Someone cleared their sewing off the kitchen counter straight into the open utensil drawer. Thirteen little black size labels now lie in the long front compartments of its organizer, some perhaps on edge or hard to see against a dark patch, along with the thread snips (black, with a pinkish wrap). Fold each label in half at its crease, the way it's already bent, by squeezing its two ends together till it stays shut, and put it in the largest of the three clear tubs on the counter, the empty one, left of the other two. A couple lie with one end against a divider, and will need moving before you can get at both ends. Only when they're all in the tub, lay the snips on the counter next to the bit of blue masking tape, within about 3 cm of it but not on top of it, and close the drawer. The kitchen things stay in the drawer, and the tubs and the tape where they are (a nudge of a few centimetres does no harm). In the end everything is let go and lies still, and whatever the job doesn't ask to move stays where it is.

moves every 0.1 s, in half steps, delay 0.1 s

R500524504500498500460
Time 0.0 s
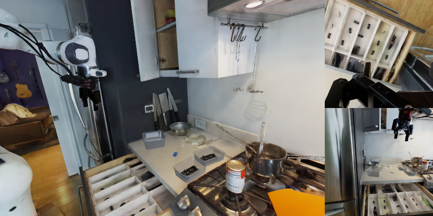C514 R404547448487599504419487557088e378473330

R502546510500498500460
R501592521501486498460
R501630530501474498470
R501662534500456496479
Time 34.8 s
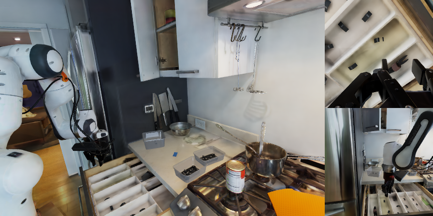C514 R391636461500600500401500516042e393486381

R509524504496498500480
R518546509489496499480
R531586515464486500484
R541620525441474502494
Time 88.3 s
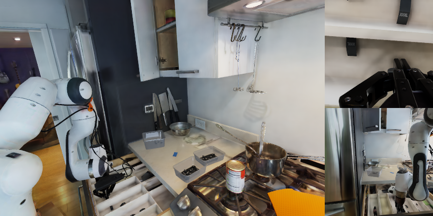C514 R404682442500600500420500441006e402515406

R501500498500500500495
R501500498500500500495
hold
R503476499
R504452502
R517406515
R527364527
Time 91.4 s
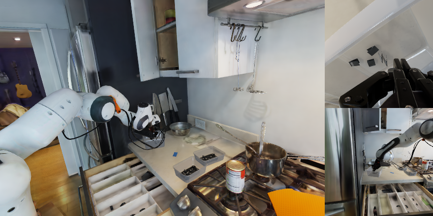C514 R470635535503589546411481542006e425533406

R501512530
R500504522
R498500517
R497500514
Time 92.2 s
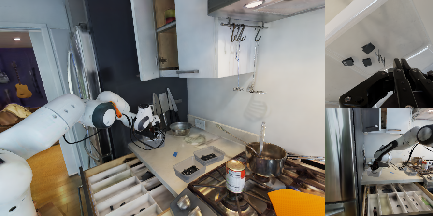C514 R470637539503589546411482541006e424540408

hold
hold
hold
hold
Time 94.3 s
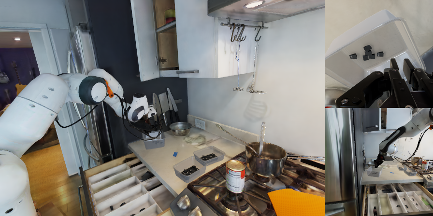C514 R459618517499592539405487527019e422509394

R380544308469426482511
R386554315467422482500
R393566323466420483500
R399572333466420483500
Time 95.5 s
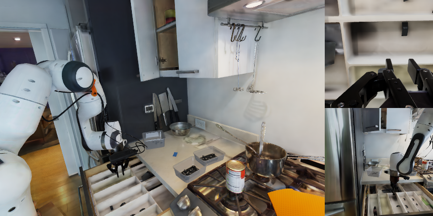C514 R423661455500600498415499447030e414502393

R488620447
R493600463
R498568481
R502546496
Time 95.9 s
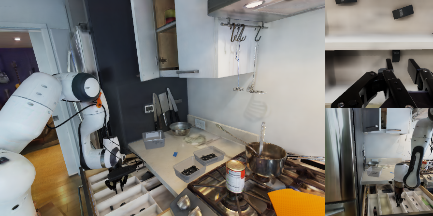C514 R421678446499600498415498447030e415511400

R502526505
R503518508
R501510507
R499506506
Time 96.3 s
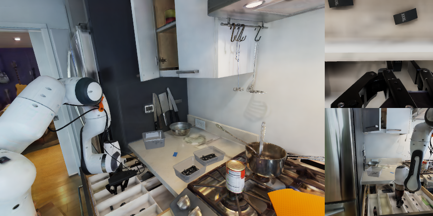C514 R422681446500600498415499447030e416515402

R497504505
R497504505
R497504505
R496504503
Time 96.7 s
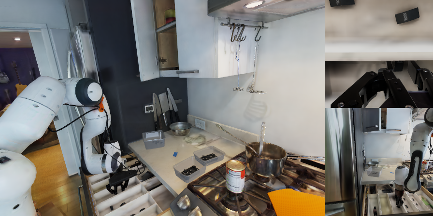C514 R422681447500600499415499447030e415515403

R497502501
hold
hold
hold
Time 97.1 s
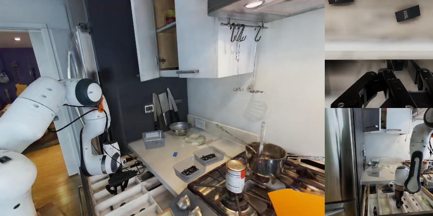C514 R422682447500600500415500447030e415516403

hold
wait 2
R498498499500500500470
R498500499500500500470
R498500499500500500474
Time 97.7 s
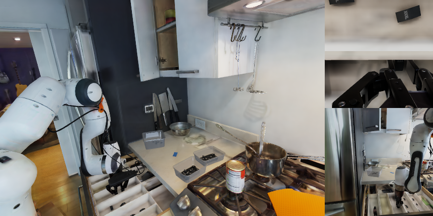C514 R422682447500600500415500447016e415516403

R498500499500500500484
R497498505500526500488
R497494512500554500488
R494494517499584502488
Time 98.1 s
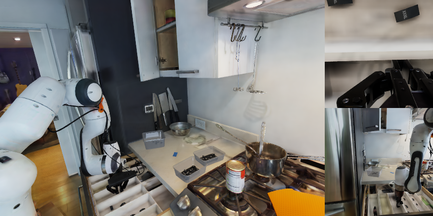C514 R422682447500600500410500456012e414516403

R493494519500600500490
R492494521500610500490
R492494521500614500490
R494496522500604500490
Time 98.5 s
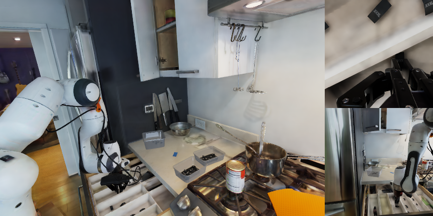C514 R421682450500600500400500508012e410516405

R497498521497594501490
R500500513497562501490
R501502507497536501490
R503504499496518503490
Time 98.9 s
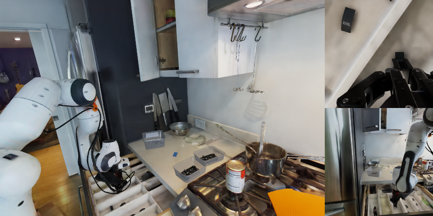C514 R420681453501600502410500543012e406516406

R504506497495510502490
R504504497495506502516
R502500496495504502516
R499492497496502503516
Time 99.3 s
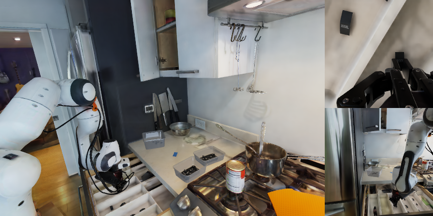C514 R421681452500600501412500547021e406516406

R498484499497500501507
R497484496497474501500
R497484496497448501500
R497486492497408501500
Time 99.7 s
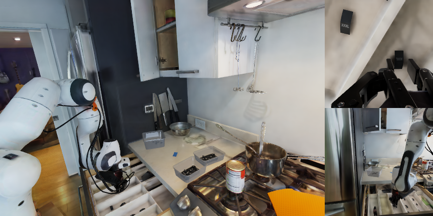C514 R420681453500600500408500540028e406516406

R501486489497382501500
R504488487499360502526
R504486487498350504526
R500488487498350504522
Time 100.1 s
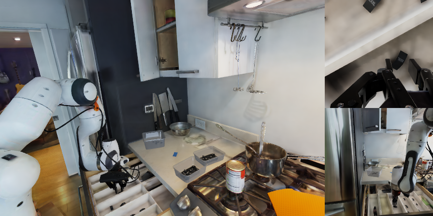C514 R420681452501600500403501477041e410516405

R498490490498352504513
R496494494499372502500
R495498497499392502500
R493504501501428503500
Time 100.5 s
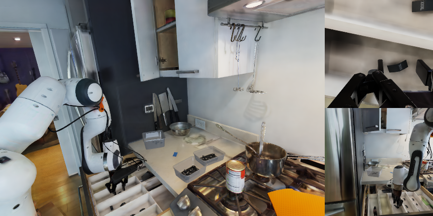C514 R421680450501600500438501422054e416516403

R492510503500458504500
R491512505500476504500
R493514505500486504500
R493510505501490503500
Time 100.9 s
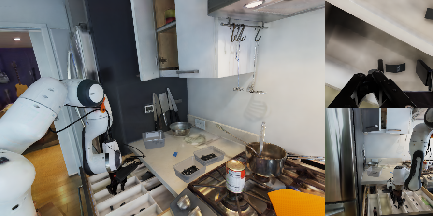C514 R421682450501600499450500414054e417517402

R493506505501490503500
R495502506501492503500
R495500506501492503500
R495500506501492503500
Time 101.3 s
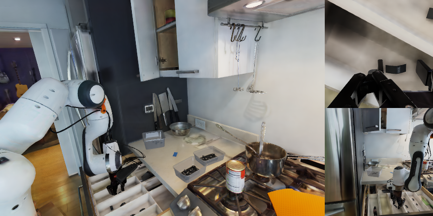C514 R420682450501600499451500413054e417517403

R496502505501494503500
hold
hold
hold
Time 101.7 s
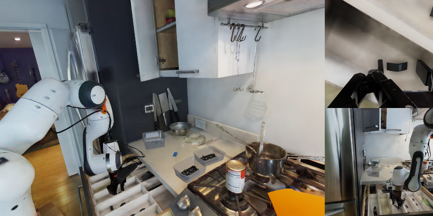C514 R420682451500600500453500412054e418518402

hold
hold
hold
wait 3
R500500500500500500460
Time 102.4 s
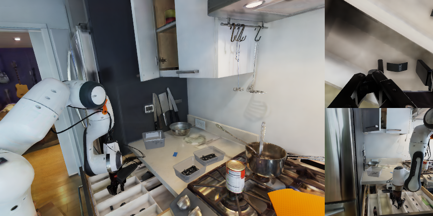C514 R420683451500600500453500412054e419518402

R500500500500500500460
R500500500500500500460
R500500500500500500460
R500500500500500500469
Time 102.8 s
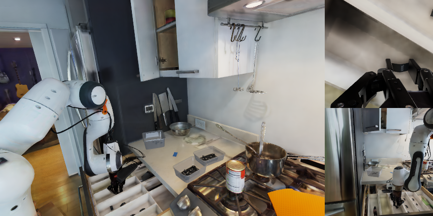C514 R420682451500600500453500412021e419518402

R499502497500500500479
R497502496500500500489
R499502497500500500495
R499502497500500500495
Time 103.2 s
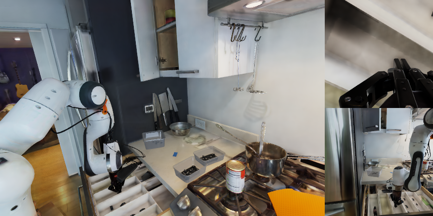C514 R420682451500600500453500412006e419517402

R499502497500500500495
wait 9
R501478498
R502454501
R512406512
R521360526
R542322547503506499495
R559304558504512497495
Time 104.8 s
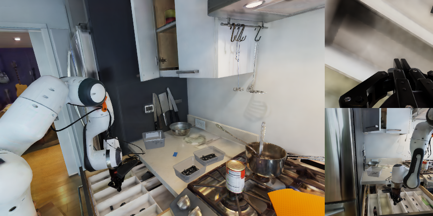C514 R421672456499600501452500412006e420511397

R570308566509526495495
R572320571512536495495
R576340582516546494495
R579354594519556494495
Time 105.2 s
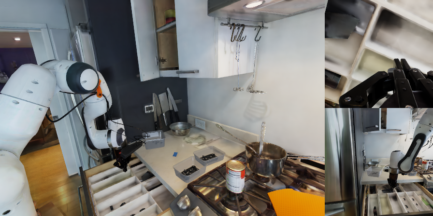C514 R433647468503600508440508420006e420499387

R585368608521566493495
R590378617523572494495
R597390625524576492495
R601400631526578493495
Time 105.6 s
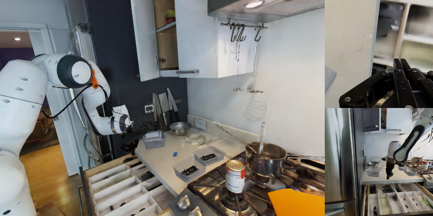C514 R447630484512598518418520446006e416495385

R605416640525574494495
R611432647525570494495
R617462653520562496495
R622488660517556497495
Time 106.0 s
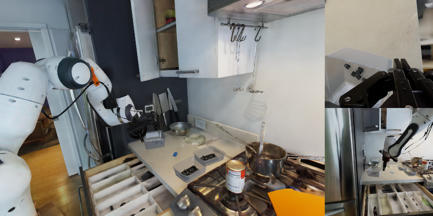C514 R462618501523594524406529479006e415501391

R619528654514542498495
R613560647512530499495
R593582619508518502495
R573590596506512501495
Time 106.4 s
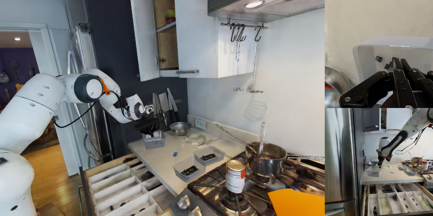C514 R478624518529593524405531496006e419517401

R553572570504508502495
R538548554504506502495
R527522540504506502495
R522506533504504502495
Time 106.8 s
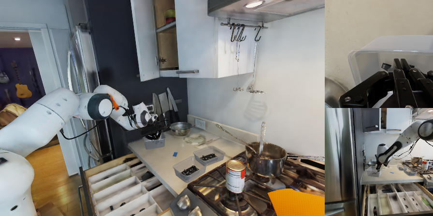C514 R483638524530592524405531498006e422533407

R516492526
R513484520
R510480516
R508480515
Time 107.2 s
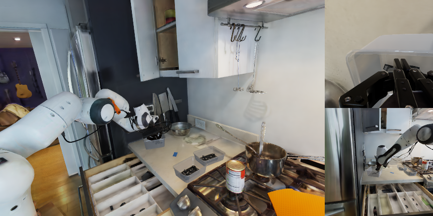C514 R484639526530592525405531498006e423537408

R509480513
R507482512
R505484512
R503490508
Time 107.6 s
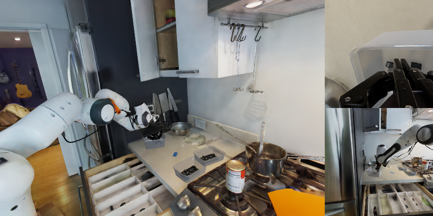C514 R485637527529592525405530500006e423537408

R502496505
hold
hold
hold
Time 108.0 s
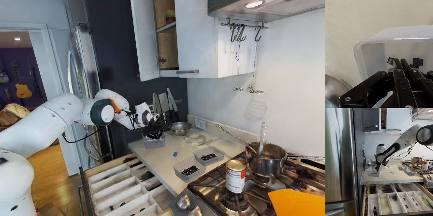C514 R485637528529592525405530500006e423538408

hold
hold
hold
R501498498500500500514
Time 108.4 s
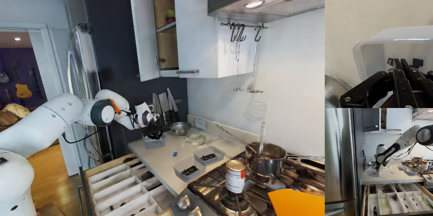C514 R485637528529592525405530500006e423538408

R499498497500500500511
R497476496500500500509
R495456497
R485420481
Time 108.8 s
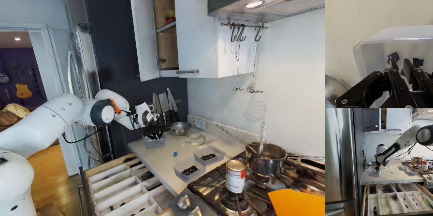C514 R485636528529592525405530500016e422536408

R471390464
R450392420494496504500
R432404380491492505500
R414446338485484508500
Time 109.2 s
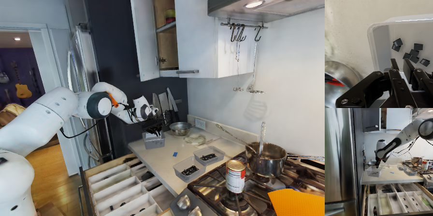C514 R483621526530592526405531499016e421525404

R405480311480476510500
R401516296476466513500
R401538292472458515500
R405556298472454515531
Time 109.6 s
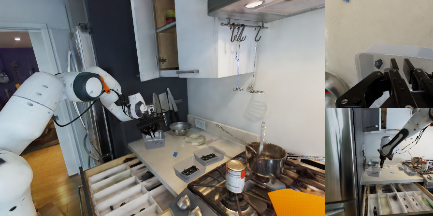C514 R473622504522596518405525483016e420508395

R410564307472450517531
R412572319474450516527
R417578328474450516517
R422586340477456515508
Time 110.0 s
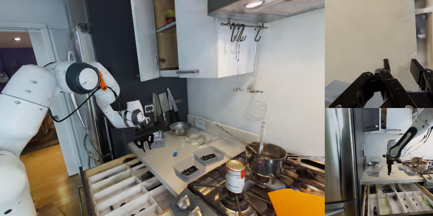C514 R464634479511599506411512457046e422501388

R428592347480458513500
R434600357486466511500
R441610365490472506500
R450622375494480504500
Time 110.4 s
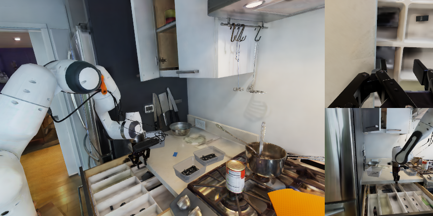C514 R456650459504600496419501442046e425502386

R457632383499488502500
R466630401502492501500
R472622420
R475598446
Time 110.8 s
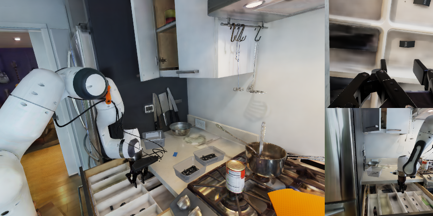C514 R454670443503600494422499437046e429509390

R476578466
R481550484
R485532495
R488518501
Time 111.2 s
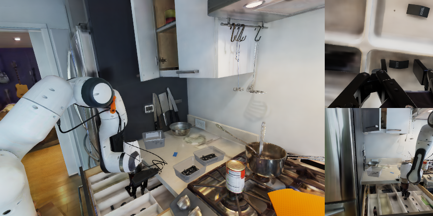C514 R453681438502600494423498437046e431516394

R488512501
R487506500
R484502501
R482500500
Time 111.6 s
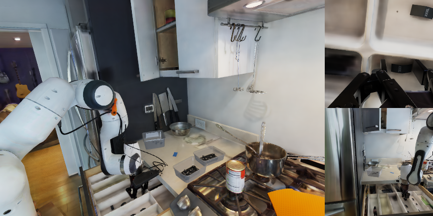C514 R453682438503600494423499437046e431518395

R482500500
R482500500
R482500500
R483500498
R487498496
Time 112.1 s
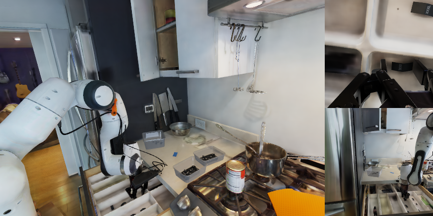C514 R453683439503600496423500437046e431518395

R488498492
R493498492
R495496493
R496496494
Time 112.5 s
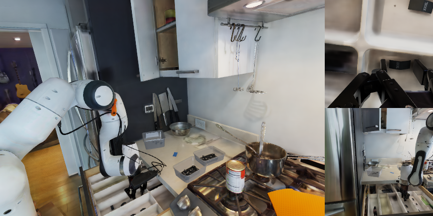C514 R451683439503600496422500437046e431518395

R496496494
R496496494
R498496495
R499496497
R501496498
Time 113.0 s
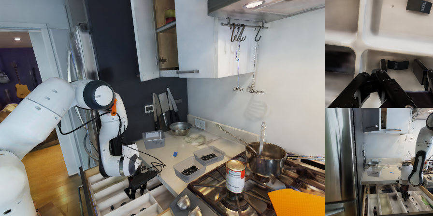C514 R451683438503600496422500437046e431518395

R502496501
R502496501
R502496501
R502496501
R504496502
R504496502
R502496501
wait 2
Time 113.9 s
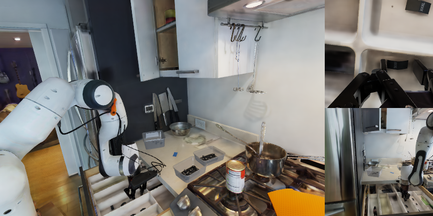C514 R451682438503600496422500437046e431517395

hold
hold
hold
R500502500500500500460
